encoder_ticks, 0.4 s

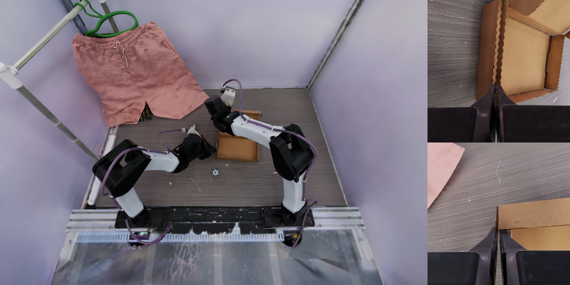R joints 40 114 84 -10 36 39, 454 -29 137, 85 -5 -52, -17 -97 -19, 1. L joints -42 101 39 29 -2 -58, 306 -2 47, 65 -53 -55, 1 -71 70, 0. Camera -116 -7 855, 49 1 -87, -1 -100 -1
2503,3344,3006,1933,2459,2489,1,1571,3202,2490,2381,2021,1383,0

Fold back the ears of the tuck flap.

2512,3377,3054,1934,2466,2328,0,1571,3202,2490,2381,2021,1383,0
